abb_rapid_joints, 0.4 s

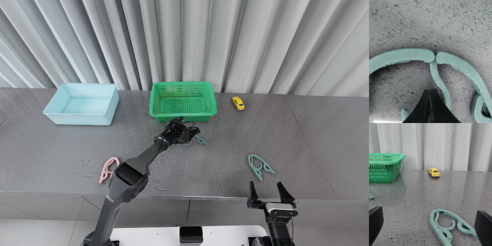R joints -1 0 1 -2 6 4, 187 -303 123, 100 -4 -2, -4 -100 -2, 99. L joints -36 134 -117 -1 55 -53, 465 -19 14, 35 -24 -91, 25 -91 34, 0. Camera -47 16 788, 63 -3 -78, -2 -100 2
T_ROB_R: MoveAbsJ [-1.5,-0.1,1.1,-2.1,6.3,3.9], vmax, fine, tool0;
T_ROB_R: g_MoveTo 98.8;
T_ROB_L: MoveAbsJ [-36.5,133.5,-117.5,-0.6,54.6,-52.9], vmax, fine, tool0;
T_ROB_L: g_MoveTo 0.0;

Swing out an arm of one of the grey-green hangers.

T_ROB_L: MoveAbsJ [-37.0,130.2,-117.8,-0.2,57.5,-53.2], vmax, fine, tool0;
